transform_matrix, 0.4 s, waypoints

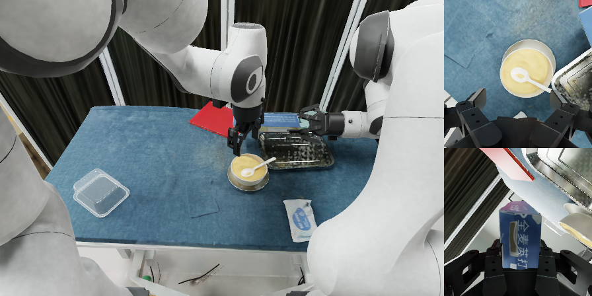R 542 -240 139, 12 99 -11, -78 2 -62, 36. L 407 -74 165, -5 -8 -100, 79 -61 1, 85. Camera -129 4 686, 71 -1 -71, 1 -100 2
right matrix: 0.612 -0.782 0.119 0.542 -0.162 0.024 0.987 -0.240 -0.774 -0.623 -0.112 0.139; gripper: 0.036
left matrix: 0.609 0.791 -0.052 0.407 0.787 -0.611 -0.085 -0.074 -0.099 0.011 -0.995 0.165; gripper: 0.085

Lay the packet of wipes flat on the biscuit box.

right matrix: 0.894 -0.448 0.002 0.549 -0.067 -0.129 0.989 -0.317 -0.443 -0.884 -0.146 0.120; gripper: 0.000
left matrix: 0.800 0.599 -0.037 0.329 0.598 -0.800 -0.052 -0.162 -0.060 0.020 -0.998 0.101
